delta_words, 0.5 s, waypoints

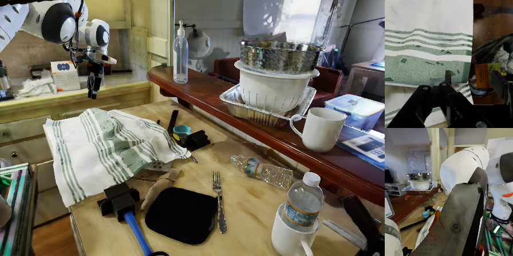R -463 399 1056, -13 93 -36, -59 22 78, 59. Camera 479, 2 46 89, 100 -4 0

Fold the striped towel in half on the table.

R left 4 down 36 near 18 tipaway 1 close 4
